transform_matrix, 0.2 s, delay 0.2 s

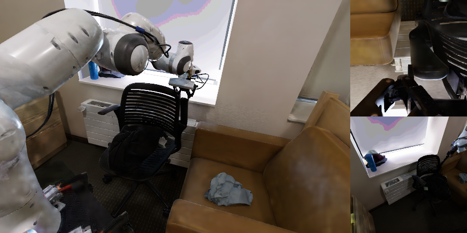R 846 131 109, 27 9 -96, -32 95 0, 51. Camera 20 -416 523, 71 52 -48, 62 -78 8
matrix: -0.908 -0.321 0.268 0.846 -0.308 0.947 0.091 0.131 -0.283 0.000 -0.959 0.109; gripper: 0.051

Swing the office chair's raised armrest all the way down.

matrix: -0.928 -0.294 0.230 0.808 -0.285 0.956 0.073 0.116 -0.241 0.002 -0.971 0.097; gripper: 0.011
